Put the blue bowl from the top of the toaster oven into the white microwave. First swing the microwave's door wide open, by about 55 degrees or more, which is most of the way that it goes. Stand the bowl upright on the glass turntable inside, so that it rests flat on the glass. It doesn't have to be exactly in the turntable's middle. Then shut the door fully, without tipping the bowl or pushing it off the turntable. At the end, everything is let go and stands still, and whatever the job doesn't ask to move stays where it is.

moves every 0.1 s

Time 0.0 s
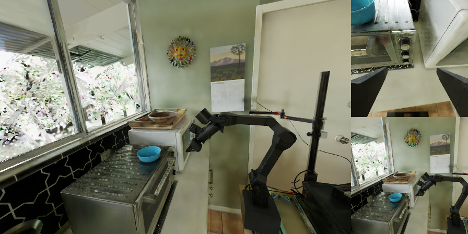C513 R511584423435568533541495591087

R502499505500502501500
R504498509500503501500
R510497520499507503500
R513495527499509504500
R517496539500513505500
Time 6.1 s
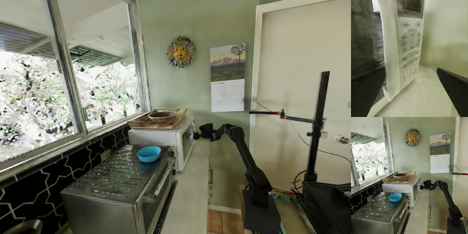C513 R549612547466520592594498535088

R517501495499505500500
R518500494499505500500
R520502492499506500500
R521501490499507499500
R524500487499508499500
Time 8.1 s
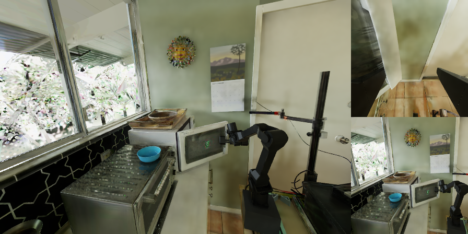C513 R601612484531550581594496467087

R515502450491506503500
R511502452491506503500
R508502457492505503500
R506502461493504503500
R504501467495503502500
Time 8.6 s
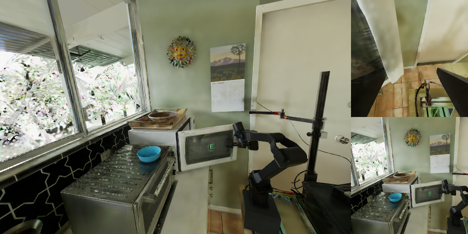C513 R606611460535563569591496458087

R502501472495502502500
R501501479496502502500
R501501483497502502500
R500501486
R500501488498501501500
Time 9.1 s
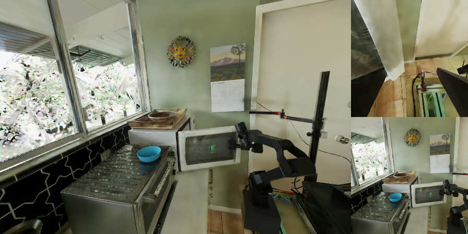C513 R606611450535568565590496456087

R496497489498499501500
R493492490
R494490491500498500500
R496492492
R498496495
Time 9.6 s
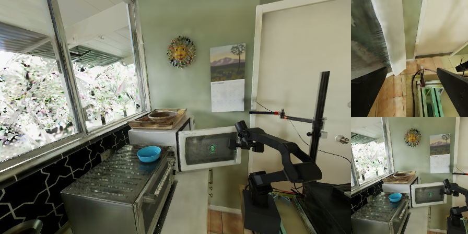C513 R604608446534569564590496457087

R498498498
hold
hold
hold
hold
R495498499499497500500
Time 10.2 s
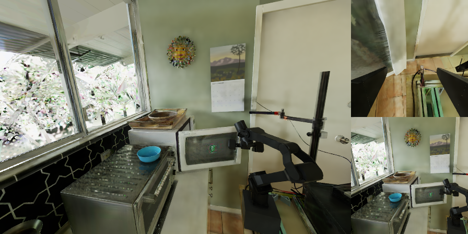C513 R603608446533569564591495458087

R490498498498495501500
R479494497496489502500
R471492495494485502500
R457487492492480504500
R448485490491476505500
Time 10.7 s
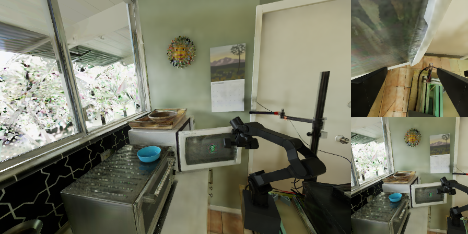C513 R589603444515576564598497481087

R440481488490473506500
R436481485489473506500
R434479483489474506500
R435479483490476506500
R436478482491478506493
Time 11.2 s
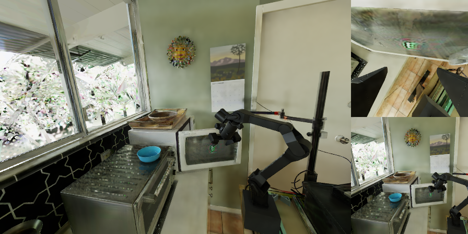C513 R558593439480585548597508525084

R435478481492479505493
R436478479493481505490
R437478479494482505491
R437479478495484505487
R438479478496486506493
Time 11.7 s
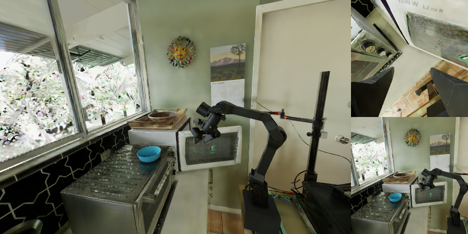C513 R525582431460587530583520551060

R438479477497487506485
R438478477498488507493
R438480476498489507485
R438481475499490508494
R442483477500492508493
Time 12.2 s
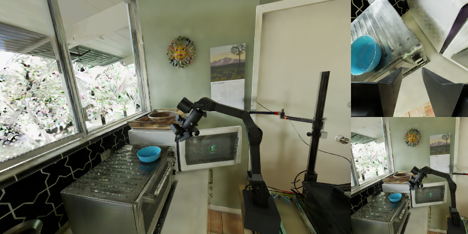C513 R497574422447582520570530564033

R446486478501493508500
R456489483501495507500
R464492485501496506500
R476495490501497504500
R484496493501498503500
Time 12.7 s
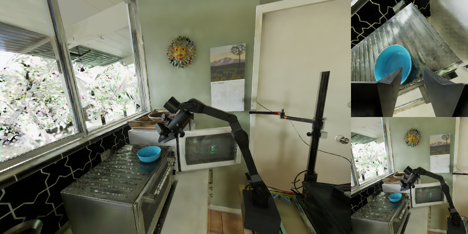C513 R475569414436575516560536571034

R493498498
R497500500
R499501500
hold
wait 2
R497503500
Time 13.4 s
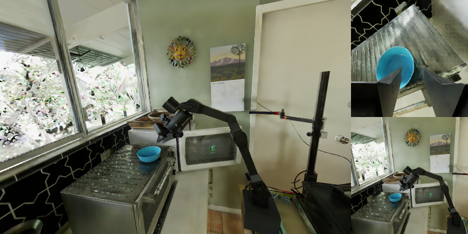C513 R473569414435575516560536572034

R494508500499500498500
R491516501499500496500
R488521503499500496500
R489520502500500497500
R491516502500500498500
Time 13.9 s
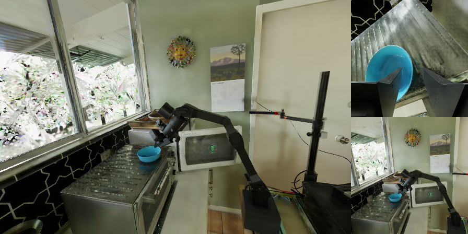C513 R469577415439578515561534571034

R494512501
R495509501
R497507500500500499494
R500502500500500500494
R500501500500500500488
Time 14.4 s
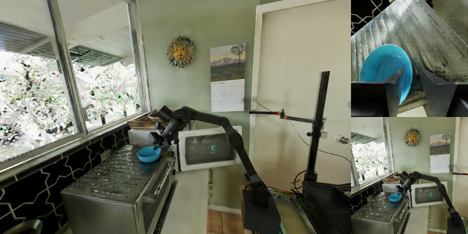C513 R467580415440578515562534571024

R500501500500500499488
R500499500500500500488
R500500500500500500493
R500501501500500500492
R500501500500500500496
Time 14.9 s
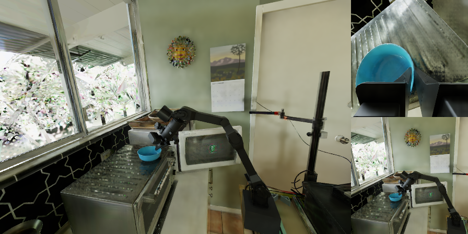C513 R467580415440579515562534571003

hold
hold
R500499500500500500504
hold
hold
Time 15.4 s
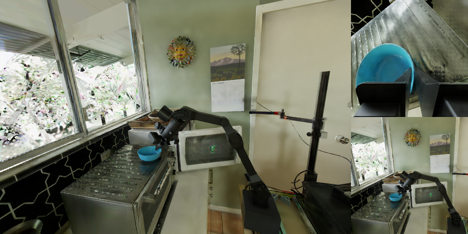C513 R467580415440579515562534571003

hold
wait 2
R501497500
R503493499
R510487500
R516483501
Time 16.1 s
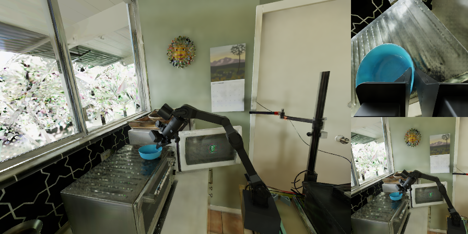C513 R470577415440579515562534571003

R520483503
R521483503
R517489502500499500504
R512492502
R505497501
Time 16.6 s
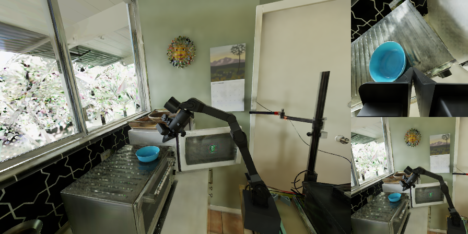C513 R477570416440578515562534571000

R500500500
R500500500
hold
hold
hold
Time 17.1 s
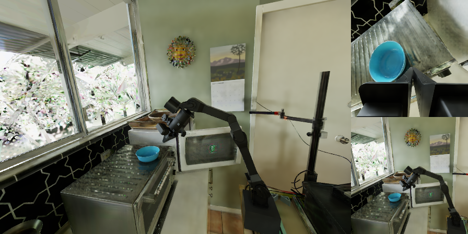C513 R478570416440578515562534571000

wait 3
R498498499500500501518
R496495497501500503518
R490495497501501504530
R485497496501501505515
R487497496500501504508
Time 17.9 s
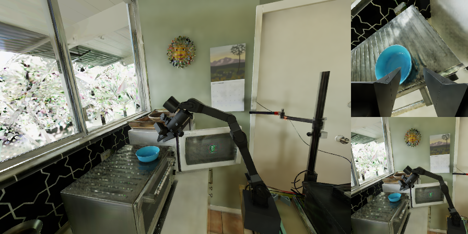C513 R473569414435575516560536572037

R490500497500500503500
R495500499
hold
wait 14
R498504501500500499500
R496507502500500498500
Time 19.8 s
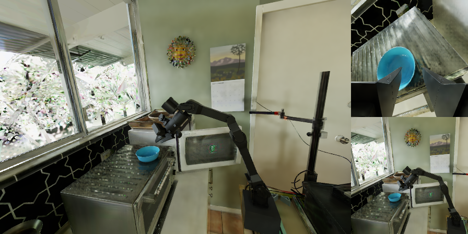C513 R471570414434574516559537572036

R491516502500500496500
R489520503500501496500
R490519502500501497500
R492515501
R493511501
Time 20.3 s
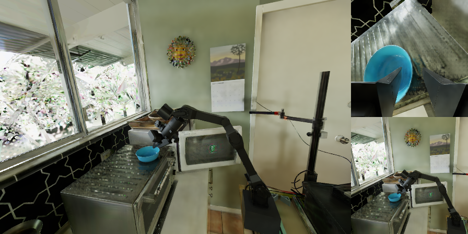C513 R467578415438577517562534571036

R495508501
R497505500500499499494
R499503501500500499494
R500499500500500500488
R500500500500500500488
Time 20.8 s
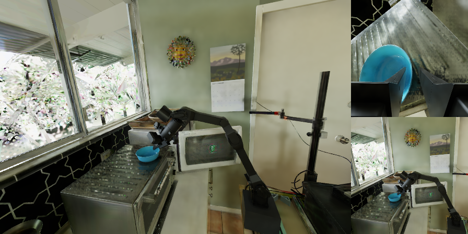C513 R466580416439577517562534571017

R500501500500500500488
R500499500500500500492
R500500500500500500495
R500500500500500500496
hold
